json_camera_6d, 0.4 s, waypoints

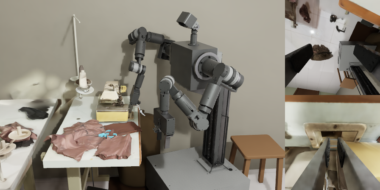R -87 105 2077, -31 90 31, 4 34 -94, 13. L 105 239 1559, -1 94 33, -36 -31 88, 86. Camera 845, 0 -94 -34
{"right": {"position": [-0.087, 0.105, 2.077], "rotation": [0.951, 0.273, 0.144, 0.044, 0.342, -0.939], "gripper": 0.013}, "left": {"position": [0.105, 0.239, 1.559], "rotation": [-0.931, 0.116, -0.345, -0.364, -0.314, 0.877], "gripper": 0.086}}

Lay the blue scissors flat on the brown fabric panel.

{"right": {"position": [-0.042, 0.058, 2.076], "rotation": [0.989, 0.119, 0.083, 0.038, 0.342, -0.939], "gripper": 0.012}, "left": {"position": [0.105, 0.239, 1.559], "rotation": [-0.931, 0.115, -0.345, -0.364, -0.314, 0.877], "gripper": 0.086}}
